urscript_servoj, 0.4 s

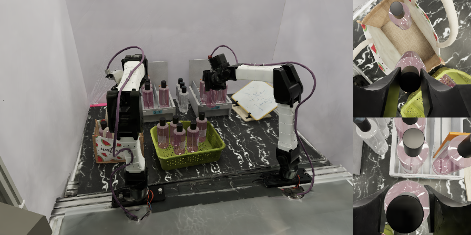R joints 30 104 90 -21 23 15, 466 -102 213, 85 3 -53, 4 -100 1, 51. L joints -10 78 86 -77 -35 -53, 266 334 249, 38 52 -77, 79 -62 -2, 27. Camera -653 264 776, 83 -14 -54, -16 -99 0
servoj([0.5239, 1.8112, 1.5700, -0.3722, 0.4062, 0.2665]) # right
rq_move(110) # right
servoj([-0.1671, 1.3607, 1.4951, -1.3451, -0.6105, -0.9314]) # left
rq_move(178) # left

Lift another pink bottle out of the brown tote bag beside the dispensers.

rq_move(228) # right
servoj([-0.1654, 1.3497, 1.5192, -1.3546, -0.6023, -0.9102]) # left
rq_move(254) # left
